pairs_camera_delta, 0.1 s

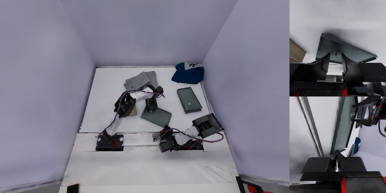R 173 245 953, -32 -43 84, 1 -89 -45, 0. L 55 117 1019, -3 51 86, 100 -6 7, 43. Camera 969, 0 -50 -87

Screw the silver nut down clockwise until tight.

R: position x=+2 y=+1 z=+1 rotation rx=-0.9 ry=+1.1 rz=-0.5 | L: position x=+1 y=+5 z=+6 rotation rx=-0.6 ry=-0.5 rz=+0.3 grip=-9
